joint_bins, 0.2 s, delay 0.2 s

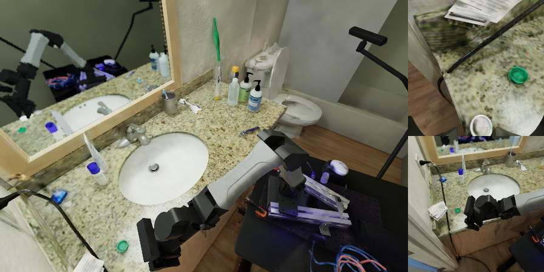R joints 44 119 85 -5 3 2, 397 375 12, 60 50 -63, 65 -76 1, 54. Camera 224 480 671, 20 -68 -70, -96 -28 0

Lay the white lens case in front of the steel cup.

128 128 128 128 128 128 186
